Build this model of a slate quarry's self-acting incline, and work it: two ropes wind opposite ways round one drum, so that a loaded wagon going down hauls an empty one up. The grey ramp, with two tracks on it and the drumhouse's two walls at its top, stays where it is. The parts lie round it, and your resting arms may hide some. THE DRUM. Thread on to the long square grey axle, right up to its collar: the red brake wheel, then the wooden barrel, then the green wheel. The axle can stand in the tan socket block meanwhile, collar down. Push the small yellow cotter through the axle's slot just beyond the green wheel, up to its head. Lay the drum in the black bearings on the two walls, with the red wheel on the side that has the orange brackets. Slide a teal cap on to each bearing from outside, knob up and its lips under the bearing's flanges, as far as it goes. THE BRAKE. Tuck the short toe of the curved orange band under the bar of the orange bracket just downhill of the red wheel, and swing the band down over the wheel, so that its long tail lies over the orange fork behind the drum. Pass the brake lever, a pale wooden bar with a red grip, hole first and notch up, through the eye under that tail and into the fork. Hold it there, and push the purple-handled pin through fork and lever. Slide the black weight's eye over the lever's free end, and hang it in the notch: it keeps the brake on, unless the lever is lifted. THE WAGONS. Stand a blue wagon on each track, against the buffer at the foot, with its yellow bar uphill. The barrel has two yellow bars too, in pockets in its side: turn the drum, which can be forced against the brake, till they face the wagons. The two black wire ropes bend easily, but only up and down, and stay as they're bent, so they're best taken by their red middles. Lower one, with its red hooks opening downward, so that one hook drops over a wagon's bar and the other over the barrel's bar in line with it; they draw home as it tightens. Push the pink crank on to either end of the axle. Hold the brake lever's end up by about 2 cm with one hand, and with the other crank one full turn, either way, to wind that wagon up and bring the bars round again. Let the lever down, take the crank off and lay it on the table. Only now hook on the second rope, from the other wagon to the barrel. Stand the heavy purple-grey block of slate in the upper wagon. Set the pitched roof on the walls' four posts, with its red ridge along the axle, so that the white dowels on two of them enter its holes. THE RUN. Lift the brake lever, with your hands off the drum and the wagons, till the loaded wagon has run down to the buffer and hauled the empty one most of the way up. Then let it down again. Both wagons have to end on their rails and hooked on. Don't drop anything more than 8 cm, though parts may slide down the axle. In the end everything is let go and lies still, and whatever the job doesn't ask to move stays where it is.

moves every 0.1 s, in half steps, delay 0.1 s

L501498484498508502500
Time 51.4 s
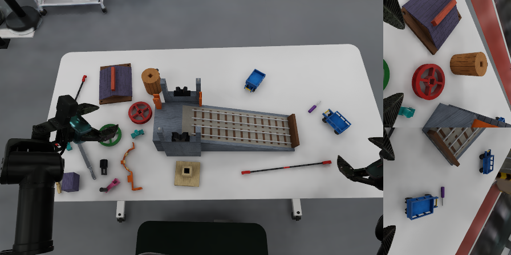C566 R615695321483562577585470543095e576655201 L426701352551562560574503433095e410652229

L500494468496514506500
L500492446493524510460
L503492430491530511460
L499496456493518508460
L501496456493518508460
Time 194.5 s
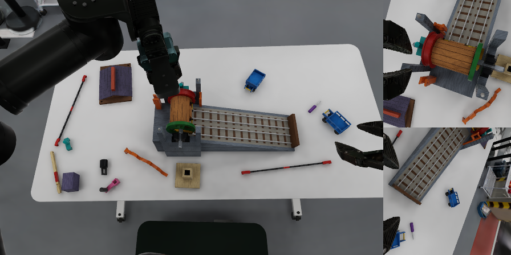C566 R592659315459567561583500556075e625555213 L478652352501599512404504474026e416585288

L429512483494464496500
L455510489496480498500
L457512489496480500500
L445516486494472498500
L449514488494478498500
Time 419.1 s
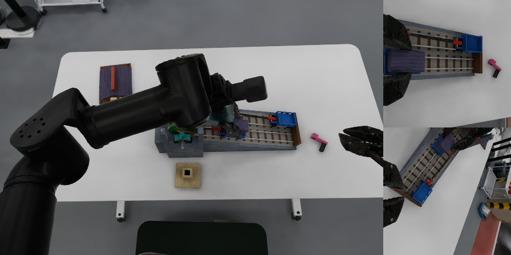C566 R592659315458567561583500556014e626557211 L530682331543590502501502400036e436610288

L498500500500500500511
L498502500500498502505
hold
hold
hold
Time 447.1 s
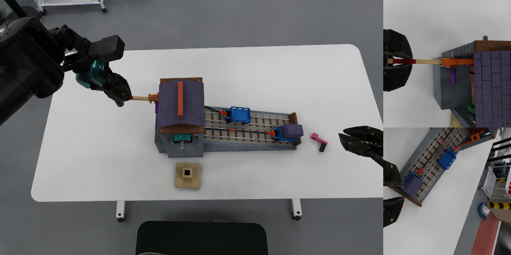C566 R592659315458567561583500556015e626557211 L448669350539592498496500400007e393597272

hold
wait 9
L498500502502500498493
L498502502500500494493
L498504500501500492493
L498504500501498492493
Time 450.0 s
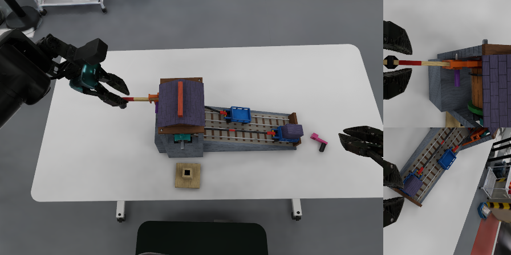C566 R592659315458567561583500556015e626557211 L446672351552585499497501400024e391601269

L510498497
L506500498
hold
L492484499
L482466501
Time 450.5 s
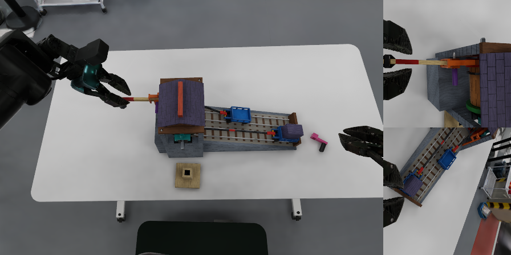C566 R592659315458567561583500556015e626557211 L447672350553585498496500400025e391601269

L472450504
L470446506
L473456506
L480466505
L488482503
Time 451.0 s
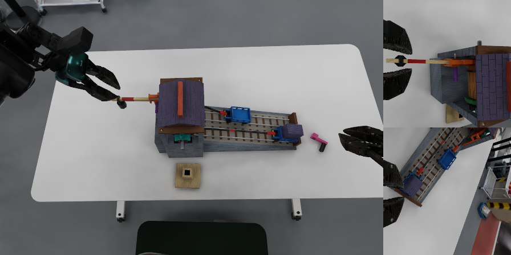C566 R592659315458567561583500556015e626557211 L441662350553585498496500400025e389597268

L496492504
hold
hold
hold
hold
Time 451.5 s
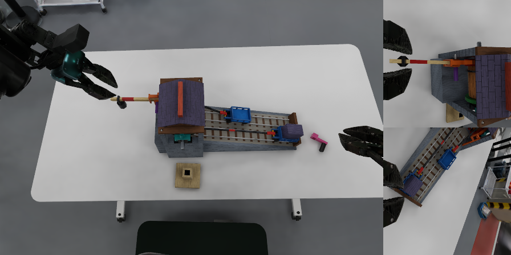C566 R592659315458567561583500556015e626557211 L440661350553585498496501400025e388597267

hold
hold
hold
hold
hold
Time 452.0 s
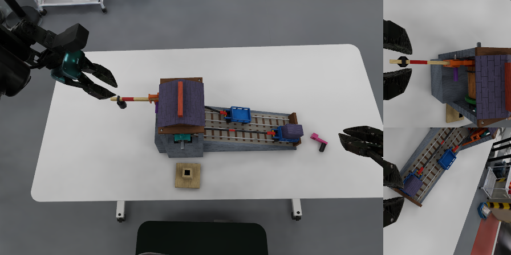C566 R592659315458567561583500556015e626557211 L440661351553585499496501400025e388597267

hold
hold
hold
hold
hold
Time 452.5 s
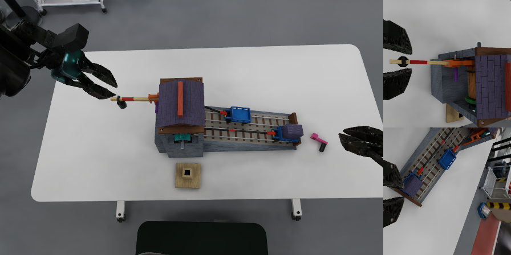C566 R592659315458567561583500556015e626557211 L440661351553585499496501400025e388597267

done
